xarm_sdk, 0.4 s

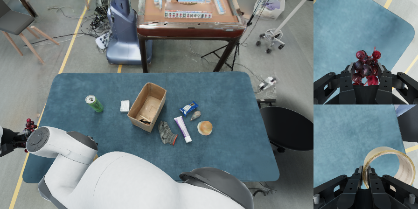R 299 296 145, -1 0 -100, -96 29 1, 8. L 322 549 217, 2 0 -100, -53 85 -1, 41. Camera 243 -27 862, 40 1 -91, 3 -100 0
right.set_servo_cartesian([299.2, 296.3, 144.8, 179.6, -0.3, -106.9])
right.set_gripper_position(80)
left.set_servo_cartesian([322.3, 548.5, 216.7, -179.4, 0.9, -148.1])
left.set_gripper_position(409)

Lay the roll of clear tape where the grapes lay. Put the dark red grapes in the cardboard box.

right.set_servo_cartesian([305.7, 297.1, 128.7, 179.8, -0.2, -107.9])
right.set_gripper_position(2)
left.set_servo_cartesian([319.1, 552.8, 221.6, -179.6, -0.1, -147.7])
left.set_gripper_position(9)
